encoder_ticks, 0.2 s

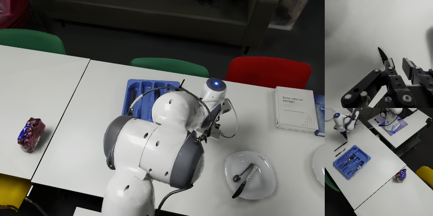R joints -4 28 -11 -116 10 143 -10, 581 -154 91, 0 1 -100, 19 98 1, 22. Camera 12 -95 1110, 53 12 -84, 22 -98 0
2006,2365,1921,730,2166,3672,1932,22

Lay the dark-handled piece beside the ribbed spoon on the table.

2038,2402,1933,786,2151,3653,1957,22
